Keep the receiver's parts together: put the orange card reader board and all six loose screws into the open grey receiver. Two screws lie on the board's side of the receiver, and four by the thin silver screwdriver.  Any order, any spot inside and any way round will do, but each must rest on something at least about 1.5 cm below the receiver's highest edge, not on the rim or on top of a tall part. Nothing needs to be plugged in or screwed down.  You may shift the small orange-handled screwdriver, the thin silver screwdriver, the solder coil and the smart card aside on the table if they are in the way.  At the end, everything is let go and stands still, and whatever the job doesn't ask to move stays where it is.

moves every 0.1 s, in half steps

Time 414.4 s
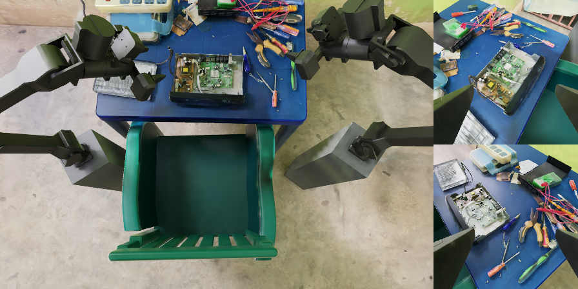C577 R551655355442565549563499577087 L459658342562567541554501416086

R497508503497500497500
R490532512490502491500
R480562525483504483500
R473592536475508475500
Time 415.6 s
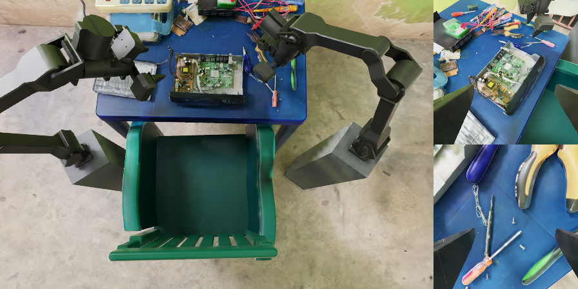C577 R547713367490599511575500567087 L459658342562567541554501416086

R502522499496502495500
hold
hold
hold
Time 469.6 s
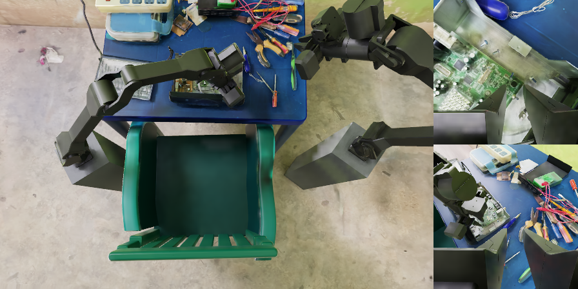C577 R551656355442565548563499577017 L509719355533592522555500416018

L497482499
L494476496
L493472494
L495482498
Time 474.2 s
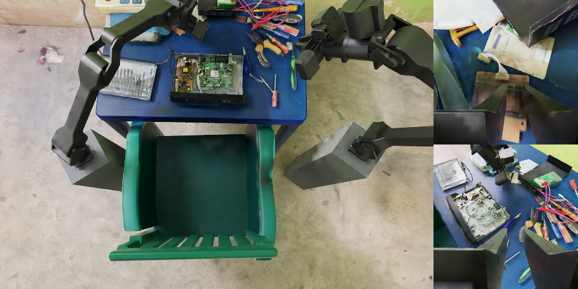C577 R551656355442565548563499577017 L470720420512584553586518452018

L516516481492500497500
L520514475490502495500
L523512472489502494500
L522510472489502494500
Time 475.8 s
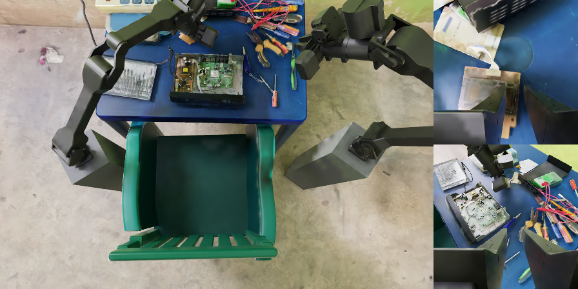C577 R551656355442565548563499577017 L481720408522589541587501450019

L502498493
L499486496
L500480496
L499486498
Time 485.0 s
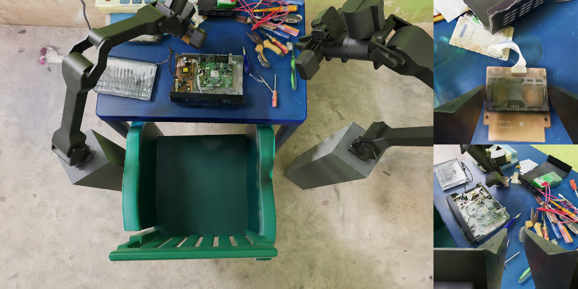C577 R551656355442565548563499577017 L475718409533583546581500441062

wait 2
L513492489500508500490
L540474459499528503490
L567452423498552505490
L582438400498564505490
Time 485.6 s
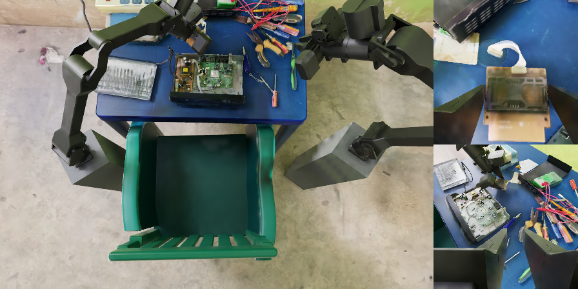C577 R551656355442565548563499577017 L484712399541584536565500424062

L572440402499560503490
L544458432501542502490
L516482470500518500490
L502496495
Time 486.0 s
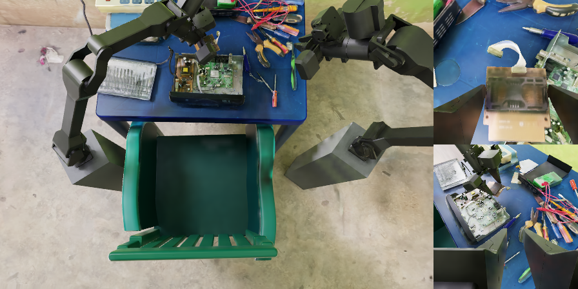C577 R551656355442565548563499577017 L492705387548584524545500410062

hold
hold
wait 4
L509504486500508500490
L529512452500528500490
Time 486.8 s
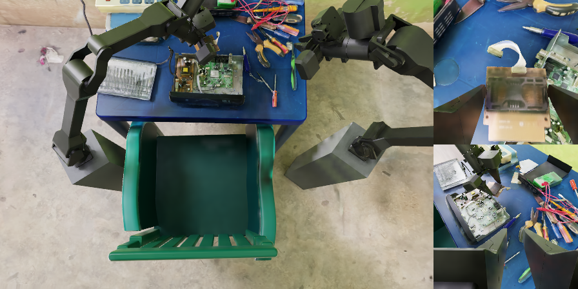C577 R551656355442565548563499577017 L493706386549584522542499409062

L552524412502552499490
L560526389503564497490
L551524393503560497490
L531516426501540497490
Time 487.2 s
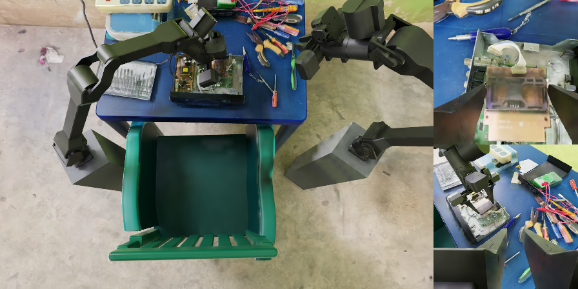C577 R551656355442565548563499577017 L503711365556583501504499400062

L512504470499518498490
L502498495
hold
hold
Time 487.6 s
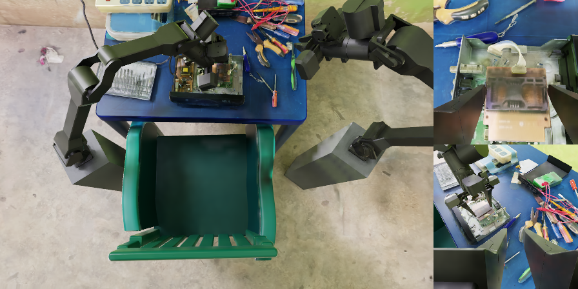C577 R551656355442565548563499577017 L503711363557582499499499400062

hold
L501514502
L501536502
L500544500
L500526500
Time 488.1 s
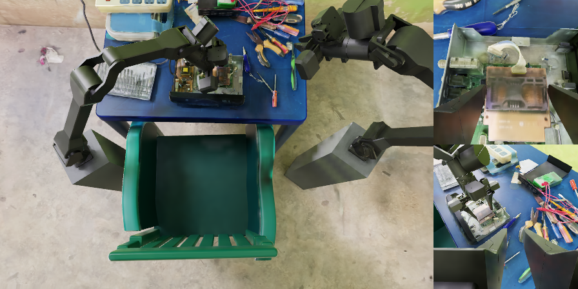C577 R551656355442565548563499577017 L503717363557582499499499400062

L500508500
hold
hold
hold
L498500501500500500514
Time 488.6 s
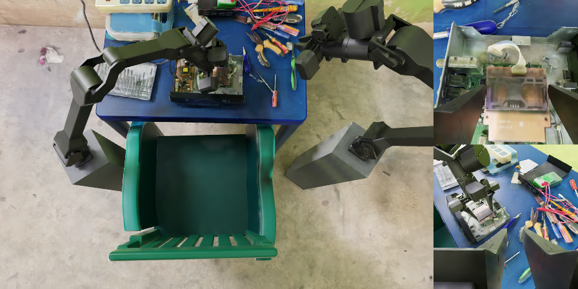C577 R551656355442565548563499577017 L504717363557582499499499400062

L498498501500500500513
L497498499500500500512
L498494501
L493486498
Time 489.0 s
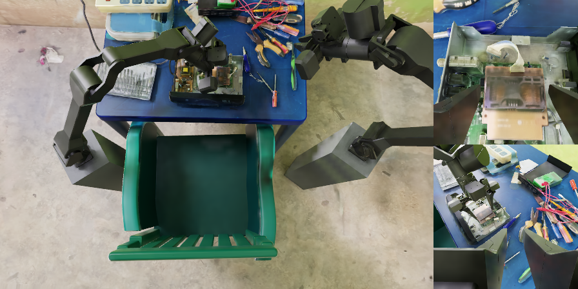C577 R551656355442565548563499577017 L503716363557582499499499400072

L489476500
L489470500
L489474500
L494484500
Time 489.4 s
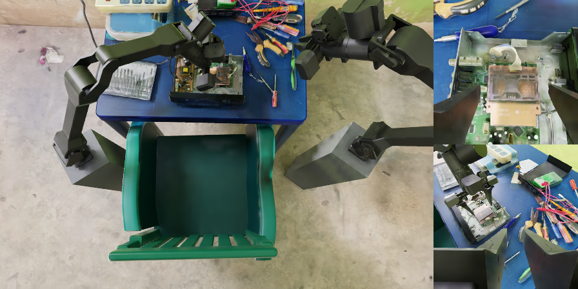C577 R551656355442565548563499577017 L501711363557582499499499400072

L498494501
hold
hold
L496488500500498500500
L486460492502492499500
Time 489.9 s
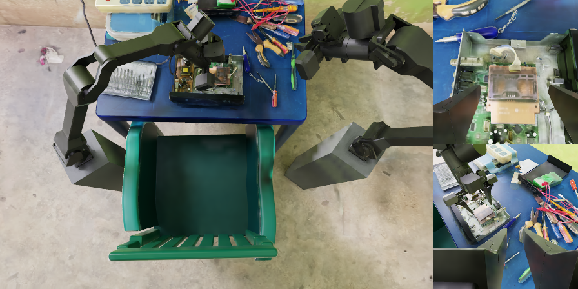C577 R551656355442565548563499577017 L501709363557582499500499400072

L473428485503484497500
L458404475505478496500
L446394471506474493500
L440398467503474492500
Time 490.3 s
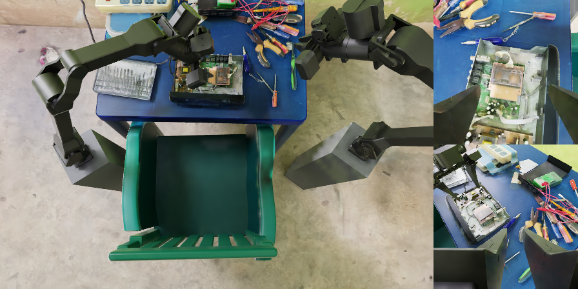C577 R551656355442565548563499577017 L492690359559580512515503401072

L440412467503476492500
L448434471502480495500
L465460481502486495500
L486484492
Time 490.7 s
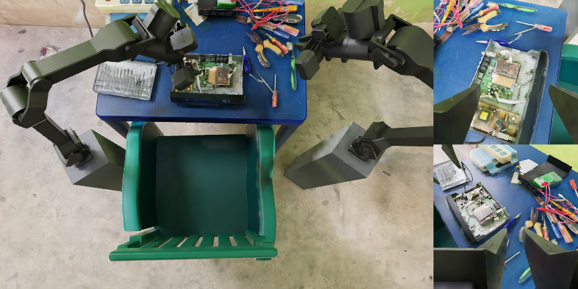C577 R551656355442565548563499577017 L484678354560577520527504404072

hold
hold
hold
hold
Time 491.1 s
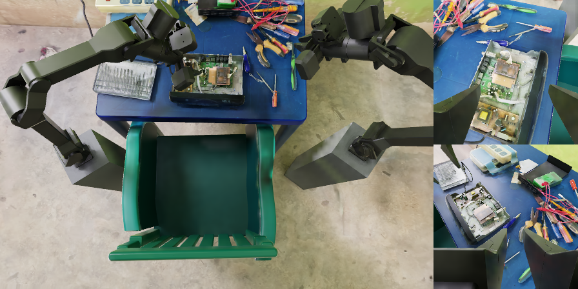C577 R551656355442565548563499577017 L484678354560577521527504404072

hold
hold
hold
hold
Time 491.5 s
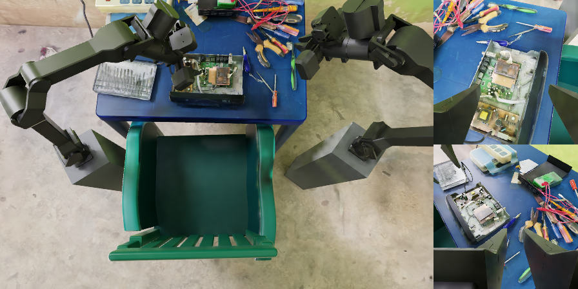C577 R551656355442565548563499577017 L484678354560577521528504404072

hold
hold
hold
hold
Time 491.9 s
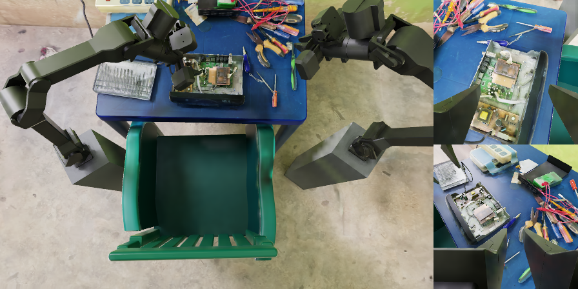C577 R551656355442565548563499577017 L484678354560577521528504404072

done
